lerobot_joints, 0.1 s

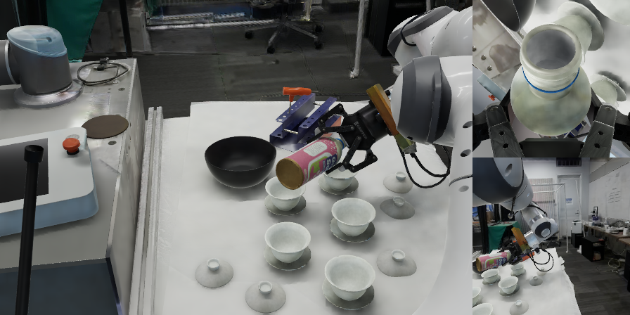R joints -9 49 -3 -72 53 84 -1, 654 100 134, -27 84 -47, -52 -54 -67, 66. Camera -253 203 732, 83 6 -55, 5 -100 -4
{"j1.pos": -8.7, "j2.pos": 49.4, "j3.pos": -2.7, "j4.pos": -71.8, "j5.pos": 52.6, "j6.pos": 83.9, "j7.pos": -0.5, "grip.pos": 78}

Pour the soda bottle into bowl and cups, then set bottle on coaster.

{"j1.pos": -3.8, "j2.pos": 37.4, "j3.pos": -5.2, "j4.pos": -84.8, "j5.pos": 48.9, "j6.pos": 96.0, "j7.pos": -7.3, "grip.pos": 31}
